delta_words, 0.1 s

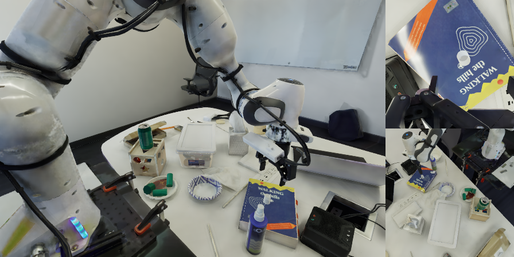R 268 460 529, -1 100 0, -44 0 90, 88. Camera 626, -1 44 90, 100 3 0

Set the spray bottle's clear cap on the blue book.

done
